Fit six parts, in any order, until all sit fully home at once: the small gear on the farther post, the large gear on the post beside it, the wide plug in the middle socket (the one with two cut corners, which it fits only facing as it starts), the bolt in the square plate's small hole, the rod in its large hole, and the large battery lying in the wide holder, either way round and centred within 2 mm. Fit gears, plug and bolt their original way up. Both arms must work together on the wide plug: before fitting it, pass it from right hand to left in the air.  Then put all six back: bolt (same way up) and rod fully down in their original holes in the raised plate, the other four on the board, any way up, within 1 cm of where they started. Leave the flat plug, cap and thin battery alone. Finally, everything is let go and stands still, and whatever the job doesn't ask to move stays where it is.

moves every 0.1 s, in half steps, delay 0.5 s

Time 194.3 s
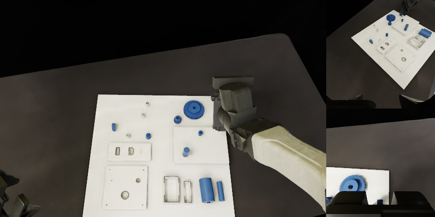C562 R543679340497570571600499505028 L433646278551568552571499430074

R501400492
R505390483500496500505
R508394467498488499505
R518420438494474498515
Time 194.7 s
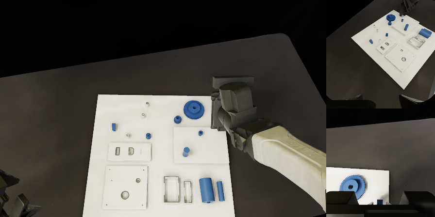C562 R543678339497570571600499505026 L433646278551568552571499430074

R521442421490462497512
R519470433489466496506
R521492421487460494509
R520506412483454493511
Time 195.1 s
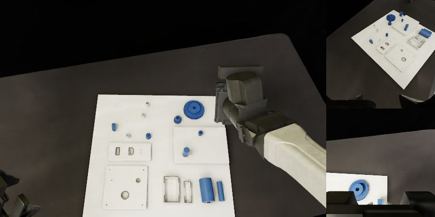C562 R543662339495567574600501506031 L433646278551568552571499430074

R514514423483462495506
R512500428487462496510
R507498433489462496512
R510502430489464496506
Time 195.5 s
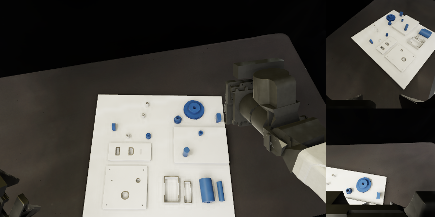C562 R546649332484563576598500521047 L433646278551568552571499430074

R509506440489470496500
R504510447488474498510
R503512451486476498510
R504512453486480498505
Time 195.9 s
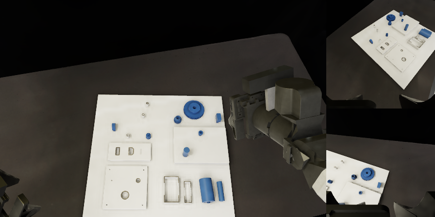C562 R550647322471565570592499539066 L433646278551568552571499430074

R506510456488482498500
R505508459490484499500
R504506461490484499500
R504506461490484499500
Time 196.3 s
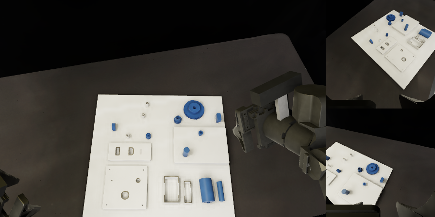C562 R551646318465565567588498548075 L433646278551568552571499430074

R503508465490488499500
R501508471490490499500
R499508477489494501500
R500510479489496501500
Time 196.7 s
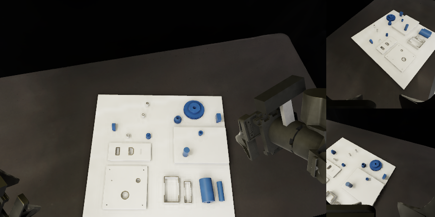C562 R552645314460566564584498554074 L433646278551568552571499430074

R502508482491498501500
R501508484492498499500
R500506485494498500500
R501504490
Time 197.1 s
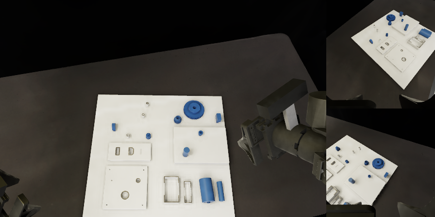C562 R552645312458567562581498558074 L433646278551568552571499430074

R499500496
hold
hold
R499496502
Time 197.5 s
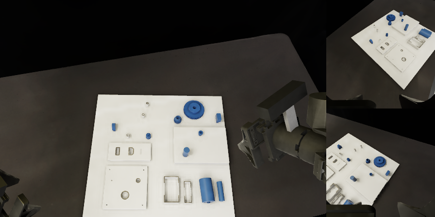C562 R552646311457568559581500559074 L433646278551568552571499430074

R499496502
R499496502
hold
hold
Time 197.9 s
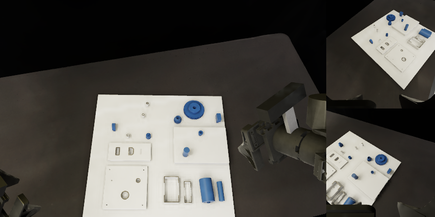C562 R552646310457569558581501559074 L433646278551568552571499430074

hold
hold
hold
hold
hold
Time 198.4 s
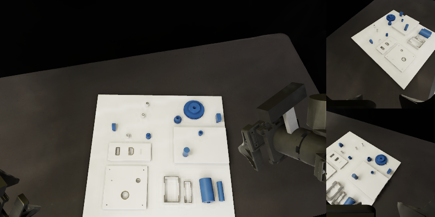C562 R552646310457569558581500559074 L433646278551568552571499430074

hold
hold
hold
hold
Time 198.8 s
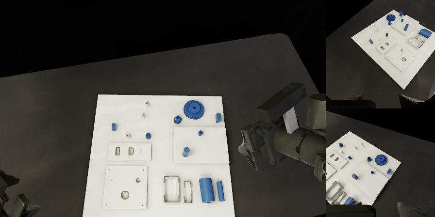C562 R552646310457569558581500559074 L433646278551568552571499430074

hold
hold
hold
hold
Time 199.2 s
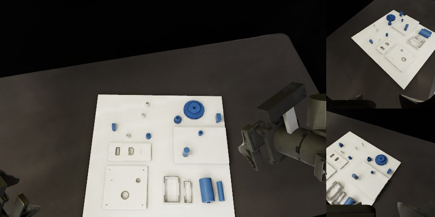C562 R552646310457569558581500559074 L433646278551568552571499430074

done
